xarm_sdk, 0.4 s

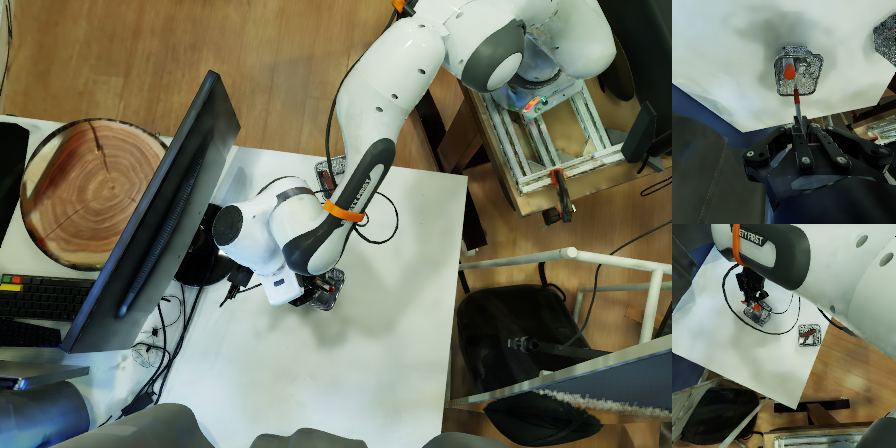R 591 313 219, -35 35 -87, -71 -70 0, 11. Camera 602 420 1529, -6 -17 -98, -94 33 0
arm.set_servo_cartesian([590.9, 313.4, 218.7, 179.8, 29.7, -45.6])
arm.set_gripper_position(106)

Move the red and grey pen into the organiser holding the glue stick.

arm.set_servo_cartesian([595.2, 321.6, 228.6, 179.6, 31.9, -44.8])
arm.set_gripper_position(4)
